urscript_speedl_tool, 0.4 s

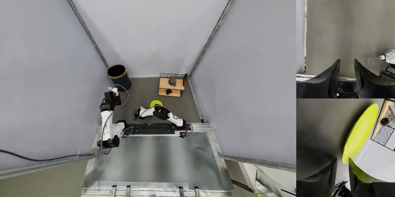R 18 941 356, 44 61 66, 27 -79 54, 26. L -322 716 380, -7 71 70, 100 1 9, 32. Camera 962, -4 87 49, 100 4 0

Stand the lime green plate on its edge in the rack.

speedl(in_tool([0.003, 0.008, 0.020, 0.01, -0.05, 0.04]), a=5) # right
rq_move(179) # right
speedl(in_tool([0.000, 0.000, 0.000, 0.00, 0.00, 0.00]), a=5) # left
rq_move(164) # left
